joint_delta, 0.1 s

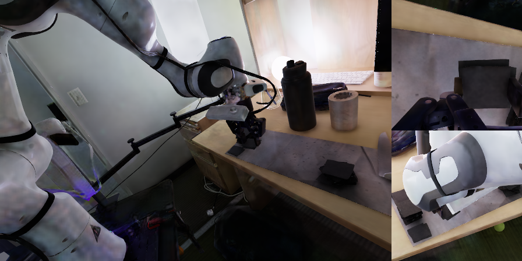R joints 5 26 13 -122 -10 146 -11, 537 182 71, -2 -1 -100, -57 82 1, 49. Camera 387 -373 457, -1 91 -42, 91 -17 -38

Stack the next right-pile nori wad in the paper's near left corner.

R573492497470494534629460
